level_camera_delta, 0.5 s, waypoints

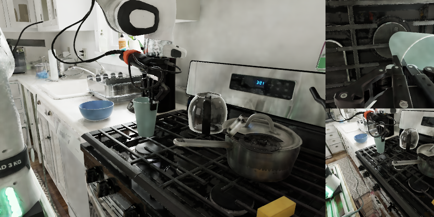R -33 215 751, -10 99 10, -60 -14 78, 4. Camera 379, 0 28 96, 100 0 0

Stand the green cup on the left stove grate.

R508516502499499496497
